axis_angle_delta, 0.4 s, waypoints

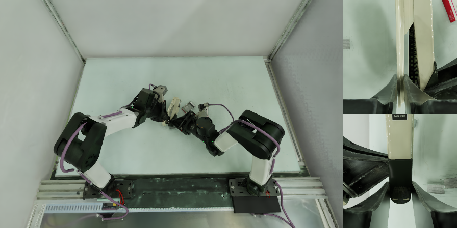R 294 24 60, 71 65 -29, 4 -44 -90, 28. L 327 61 60, 46 -58 -67, -46 -80 37, 8. Camera -104 35 867, 48 0 -88, -1 -100 -1

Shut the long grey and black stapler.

right position: 0.0 0.0 0.0; rotation: 0.96 0.22 -0.15 0.7; gripper: 6.2
left position: 0.0 0.1 -0.1; rotation: 0.90 -0.18 0.40 0.2; gripper: 0.0
